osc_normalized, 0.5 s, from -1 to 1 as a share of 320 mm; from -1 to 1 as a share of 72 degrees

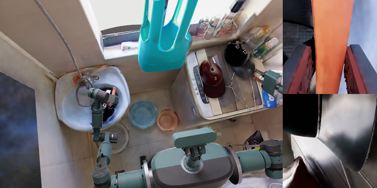R 449 -579 955, 77 30 -56, -50 -26 -82, 60. L 462 344 853, 3 -22 -97, -35 -92 20, 17. Camera 158 193 2127, 24 -4 -97, -17 -99 0

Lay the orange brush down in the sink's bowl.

[0.000, 0.000, 0.000, 0.000, 0.000, 0.000, -0.39, -0.014, 0.049, -0.003, 0.007, 0.023, 0.022, 1.00]
